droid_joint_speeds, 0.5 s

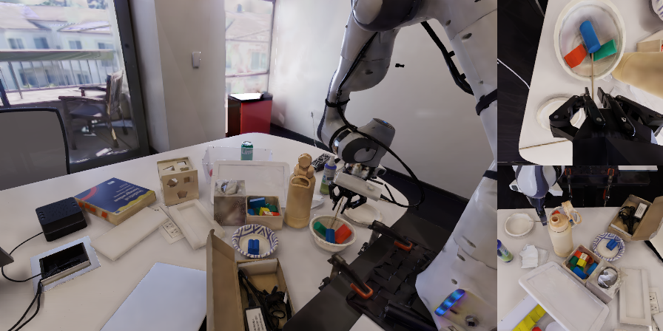R joints -2 40 -21 -134 96 161 -46, 378 -224 81, 17 7 -98, 90 39 18, 26. Camera 36 535 641, 66 -59 -46, -66 -75 4

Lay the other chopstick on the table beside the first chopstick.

[0.00, 0.00, 0.00, 0.00, 0.00, 0.00, 0.00, 1.00]
